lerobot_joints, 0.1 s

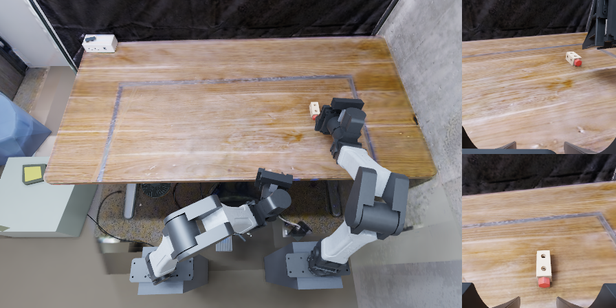R joints -14 103 57 22 -13 0, 490 -329 91, 92 1 -40, -3 -99 -10, 45. L joints -66 117 53 44 -49 -15, 302 -130 42, 94 -26 -22, -27 -96 -1, 60. Camera -20 22 892, 43 -1 -90, -3 -100 -1
{"right_j1.pos": -13.8, "right_j2.pos": 103.5, "right_j3.pos": 57.3, "right_j4.pos": 21.9, "right_j5.pos": -13.3, "right_j6.pos": 0.4, "right_grip.pos": 61, "left_j1.pos": -65.9, "left_j2.pos": 117.3, "left_j3.pos": 53.2, "left_j4.pos": 44.1, "left_j5.pos": -48.9, "left_j6.pos": -14.6, "left_grip.pos": 81}

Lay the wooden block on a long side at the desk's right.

{"right_j1.pos": -14.2, "right_j2.pos": 104.0, "right_j3.pos": 57.8, "right_j4.pos": 22.6, "right_j5.pos": -13.1, "right_j6.pos": 0.5, "right_grip.pos": 60, "left_j1.pos": -65.9, "left_j2.pos": 117.3, "left_j3.pos": 53.2, "left_j4.pos": 44.1, "left_j5.pos": -48.9, "left_j6.pos": -14.6, "left_grip.pos": 82}
